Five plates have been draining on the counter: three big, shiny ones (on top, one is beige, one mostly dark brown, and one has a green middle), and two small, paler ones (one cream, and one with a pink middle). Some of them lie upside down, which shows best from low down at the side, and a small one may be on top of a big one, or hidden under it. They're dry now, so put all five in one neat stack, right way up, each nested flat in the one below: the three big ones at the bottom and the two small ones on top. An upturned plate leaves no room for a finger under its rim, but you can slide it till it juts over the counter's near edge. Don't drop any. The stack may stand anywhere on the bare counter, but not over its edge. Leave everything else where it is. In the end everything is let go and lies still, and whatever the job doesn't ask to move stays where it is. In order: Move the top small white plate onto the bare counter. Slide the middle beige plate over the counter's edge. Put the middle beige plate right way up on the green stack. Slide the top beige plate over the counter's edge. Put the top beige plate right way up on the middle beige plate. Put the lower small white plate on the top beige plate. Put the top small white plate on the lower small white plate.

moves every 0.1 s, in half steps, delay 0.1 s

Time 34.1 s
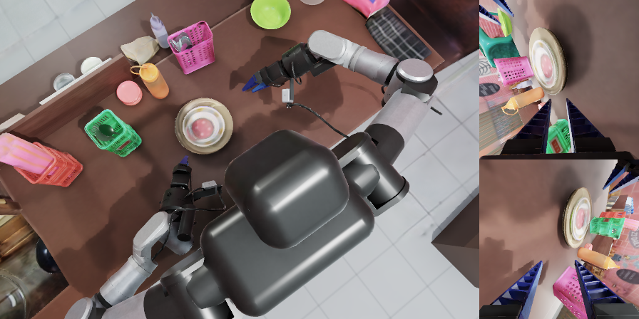C581 R506746349428562470443422475059e605679325 L453745288505563577494577437040e417684182

L464496467503484499510
L483498486503492499500
L496500495
hold
hold
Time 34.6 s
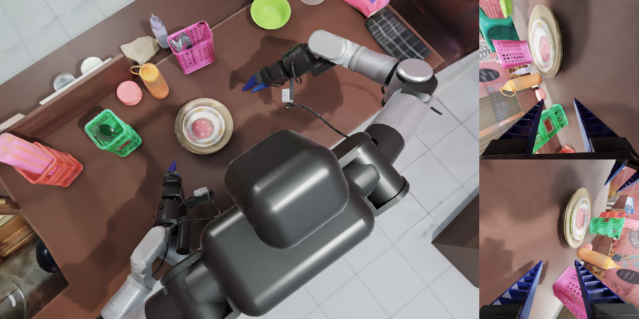C581 R506746349428562470443422475059e605679325 L447744283498561579500579439059e421680172

hold
hold
hold
hold
hold
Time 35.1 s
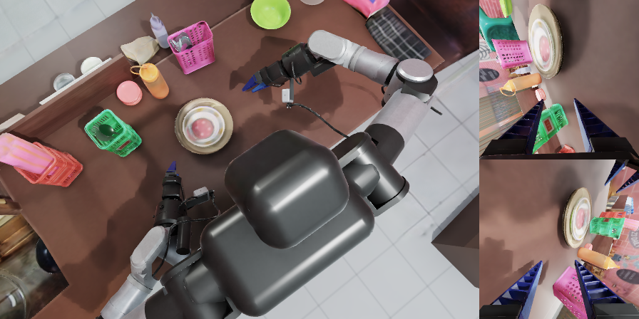C581 R506746349428562470443422475059e605679325 L447744283498561579500579439059e421680172

hold
hold
hold
hold
hold
